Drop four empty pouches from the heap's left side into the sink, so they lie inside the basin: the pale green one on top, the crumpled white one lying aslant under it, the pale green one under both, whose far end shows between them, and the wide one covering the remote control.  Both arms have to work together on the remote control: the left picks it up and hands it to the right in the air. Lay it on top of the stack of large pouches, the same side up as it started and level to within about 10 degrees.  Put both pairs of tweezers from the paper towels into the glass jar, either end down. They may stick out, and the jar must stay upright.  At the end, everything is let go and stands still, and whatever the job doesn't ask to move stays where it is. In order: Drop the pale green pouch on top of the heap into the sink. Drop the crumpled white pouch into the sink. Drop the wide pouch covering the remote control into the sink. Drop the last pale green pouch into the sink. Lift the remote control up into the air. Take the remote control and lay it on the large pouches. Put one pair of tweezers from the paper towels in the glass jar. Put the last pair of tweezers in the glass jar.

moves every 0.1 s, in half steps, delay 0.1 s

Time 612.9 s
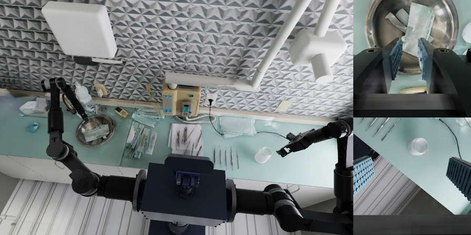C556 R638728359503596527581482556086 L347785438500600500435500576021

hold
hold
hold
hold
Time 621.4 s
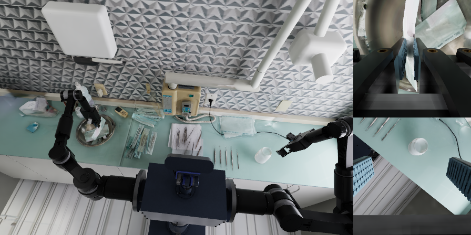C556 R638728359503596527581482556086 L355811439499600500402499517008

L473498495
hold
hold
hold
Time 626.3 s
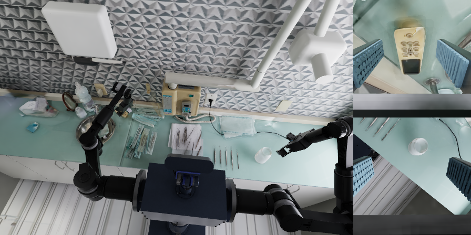C556 R638728359503596527581482556086 L401814474472593524436501423068

L484554516
L495526507
L500506500
hold
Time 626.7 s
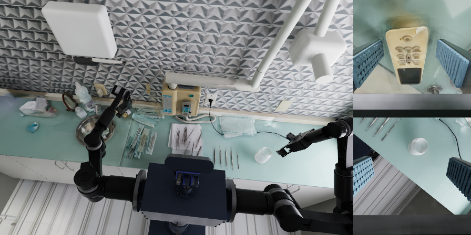C556 R638728359503596527581482556086 L398822476471593524436500423068

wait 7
L500500500500498500493
L502500500500498500493
L502498500500500500486
L500500500500500500486
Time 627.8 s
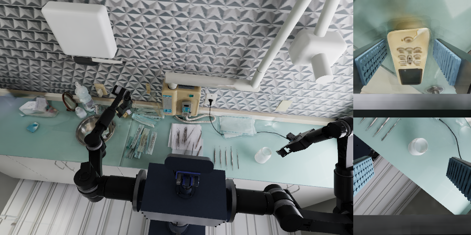C556 R638728359503596527581482556086 L399822476471593524436500423059

L498500500500500500486
L500500500500500500486
L502500500500500500493
L500500500500500500493
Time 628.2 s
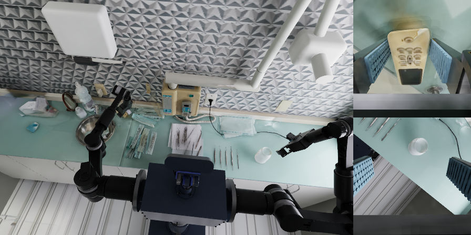C556 R638728359503596527581482556086 L399822476471593524436500423051

L510466479500500500493
L522432458
L522426445
L528434439
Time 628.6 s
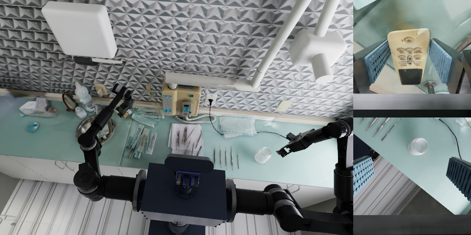C556 R638728359503596527581482556086 L403814469472593524437501423051

L529440435
L531442432
L533444430
L535444430
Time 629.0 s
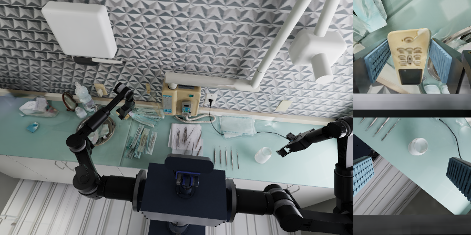C556 R638728359503596527581482556086 L411799453471593524437501423051

L518470460
L503494492
hold
hold
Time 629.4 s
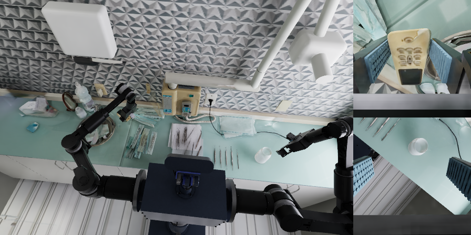C556 R638728359503596527581482556086 L414794448472593524436501423051

hold
L502500500
L514500499500508500490
L528502497496518500490
L542504494494526499490
L555504490494532497490
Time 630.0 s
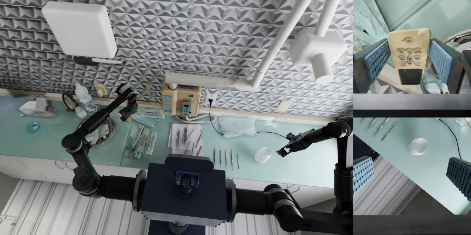C556 R638728359503596527581482556086 L417795448474593525429499429051

L565504487494538497490
L575504484494544497490
L582502479494548497490
L590502475494552497490
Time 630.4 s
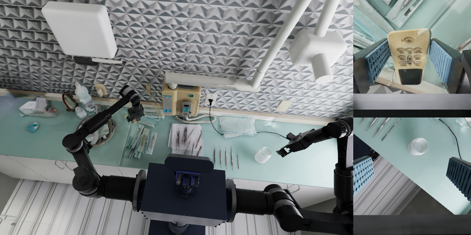C556 R638728359503596527581482556086 L432796445484595527411497455051

L595502468494558497490
L599500462494560497490
L600500457496562496490
L602498453498564496490
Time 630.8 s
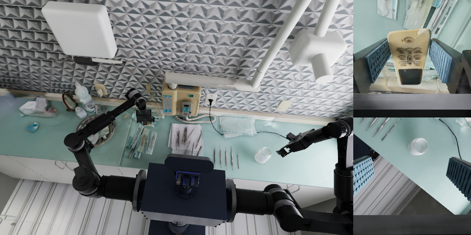C556 R638728359503596527581482556086 L453796437498597526400498499051

L599496447498564496490
L596494442500564496490
L594492438499562494490
L590492436501560494490
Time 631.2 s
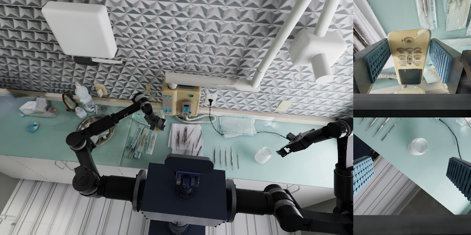C556 R638728359503596527581482556086 L474796426513597522412501548051

L584490435503558494490
L578490434503556494490
L570490434503552494490
L564488437503548494490
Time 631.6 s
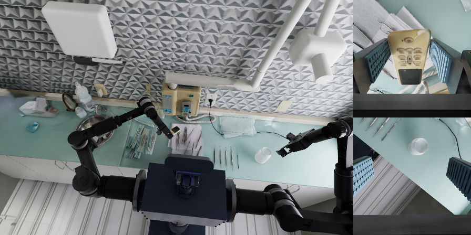C556 R638728359503596527581482556086 L492794412526595516442502581051

L556488442505544493490
L547490449505538493490
L538492456504530496490
L529494465504524496490
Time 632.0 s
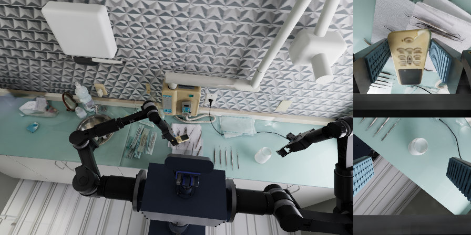C556 R638728359503596527581482556086 L503791400534594510471501596051

L521494474502518498490
L510496485502510498490
L503500494
hold
